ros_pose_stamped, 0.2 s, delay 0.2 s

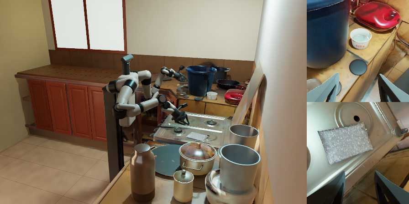R 527 -187 121, 66 20 -72, 66 -62 43, 40. L 443 468 263, 80 43 -41, 48 -88 0, 53. Base. Camera 662 -1640 807, -23 91 -34, 97 25 0
right_pose: {position: {x: 0.5271, y: -0.1867, z: 0.1215}, orientation: {x: 0.821, y: 0.433, z: 0.367, w: 0.070}}
right_gripper: {position: 0.0399}
left_pose: {position: {x: 0.4427, y: 0.4676, z: 0.2631}, orientation: {x: -0.815, y: -0.205, z: -0.525, w: 0.135}}
left_gripper: {position: 0.0533}
base: {forward: 0.0000, left: 0.0000, turn_left: 0.000}

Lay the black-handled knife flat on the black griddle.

right_pose: {position: {x: 0.5102, y: -0.1687, z: 0.1195}, orientation: {x: 0.748, y: 0.559, z: 0.349, w: 0.079}}
right_gripper: {position: 0.0402}
left_pose: {position: {x: 0.4428, y: 0.4675, z: 0.2631}, orientation: {x: -0.815, y: -0.205, z: -0.525, w: 0.135}}
left_gripper: {position: 0.0542}
base: {forward: -0.0001, left: 0.0000, turn_left: 0.000}
